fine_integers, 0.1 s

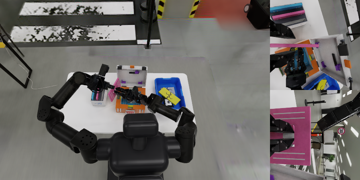R 501 144 209, 44 89 -12, 90 -44 2, 14. L 484 174 304, 40 -27 -87, -43 -90 8, 35. Camera -129 30 1339, 49 -3 -87, -3 -100 2
50081,14383,20885,-16366,-10419,-14694,1409,48363,17355,30409,28062,-6109,6932,3547

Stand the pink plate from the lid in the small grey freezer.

50084,14382,20890,-16357,-10417,-14690,0,48961,16786,28444,27927,-6134,6883,3554
